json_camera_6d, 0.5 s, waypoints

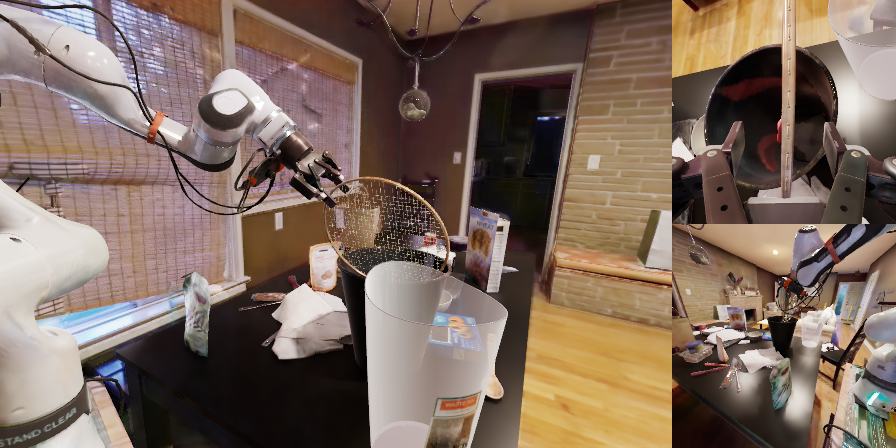R 7 -62 725, 71 70 8, -47 55 -69, 62. Camera 532, 1 -98 -21
{"arm": {"position": [0.007, -0.062, 0.725], "rotation": [0.531, -0.455, -0.715, -0.469, 0.545, -0.695], "gripper": 0.062}}

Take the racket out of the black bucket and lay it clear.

{"arm": {"position": [0.011, -0.057, 0.725], "rotation": [0.526, -0.457, -0.717, -0.458, 0.558, -0.692], "gripper": 0.000}}
